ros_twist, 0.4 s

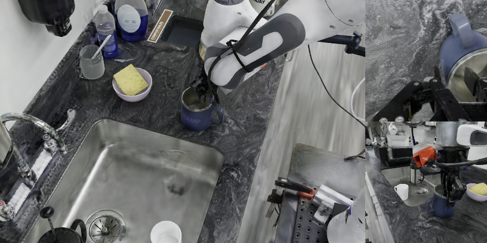R 459 -233 84, 10 -5 -99, 50 87 0, 38. Camera 287 509 942, 19 -58 -79, -95 -31 0

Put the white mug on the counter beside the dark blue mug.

twist: {linear: {x: -0.016, y: 0.096, z: 0.112}, angular: {x: 0.03, y: 0.02, z: -0.04}}
gripper: {position: 0.039}
